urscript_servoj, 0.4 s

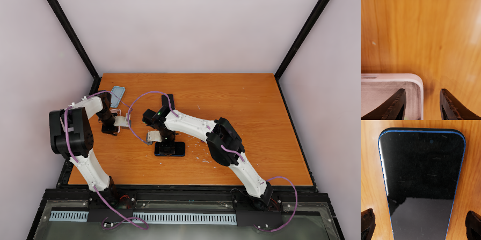R joints 57 135 115 -72 -1 -32, 239 74 47, -3 -2 -100, 100 -1 -3, 83. L joints 8 109 71 -53 -1 91, 326 358 27, -2 0 -100, -99 -14 2, 31. Camera -115 2 857, 52 2 -85, 1 -100 -2
servoj([0.9982, 2.3485, 2.0017, -1.2564, -0.0100, -0.5623]) # right
rq_move(17) # right
servoj([0.1416, 1.9042, 1.2307, -0.9195, -0.0121, 1.5893]) # left
rq_move(165) # left

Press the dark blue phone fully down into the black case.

servoj([1.0019, 2.3444, 1.9423, -1.2084, -0.0102, -0.5586]) # right
rq_move(141) # right
rq_move(168) # left
